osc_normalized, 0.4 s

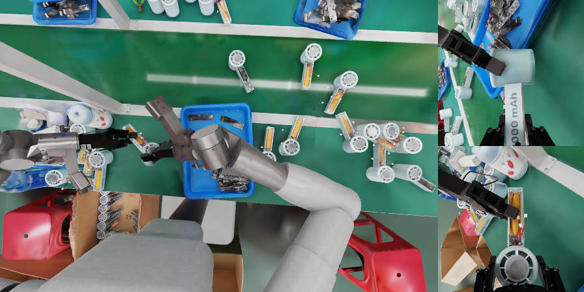R 276 83 140, -9 76 -65, 54 -51 -67, 57. L 312 157 126, 18 -79 -59, -51 44 -74, 27. Camera 287 -134 726, 3 2 -100, 7 -100 -2

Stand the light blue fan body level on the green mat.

[-0.003, 0.000, 0.003, 0.000, 0.000, 0.000, 0.53, -0.003, -0.001, -0.001, 0.000, 0.000, 0.000, -0.30]
